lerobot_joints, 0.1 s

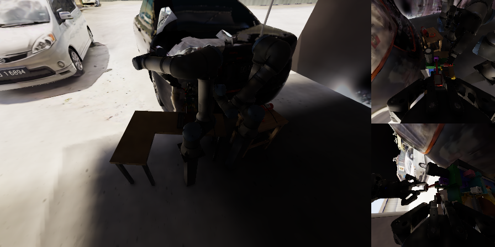R joints -8 -90 -145 22 46 98, 371 142 844, 77 50 -40, -17 -44 -88, 13. L joints -64 -96 -95 -116 62 -212, 441 181 870, -27 -65 -71, -92 40 -2, 23. Camera -509 482 1448, 66 -24 -71, -35 -94 0
{"right_j1.pos": -7.6, "right_j2.pos": -89.9, "right_j3.pos": -145.5, "right_j4.pos": 21.8, "right_j5.pos": 45.9, "right_j6.pos": 97.9, "right_grip.pos": 15, "left_j1.pos": -63.8, "left_j2.pos": -95.5, "left_j3.pos": -95.1, "left_j4.pos": -116.4, "left_j5.pos": 62.0, "left_j6.pos": -211.6, "left_grip.pos": 27}

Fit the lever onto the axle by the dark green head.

{"right_j1.pos": -8.2, "right_j2.pos": -90.2, "right_j3.pos": -145.3, "right_j4.pos": 22.2, "right_j5.pos": 46.4, "right_j6.pos": 97.4, "right_grip.pos": 0, "left_j1.pos": -63.8, "left_j2.pos": -95.5, "left_j3.pos": -95.1, "left_j4.pos": -116.4, "left_j5.pos": 62.0, "left_j6.pos": -211.6, "left_grip.pos": 0}
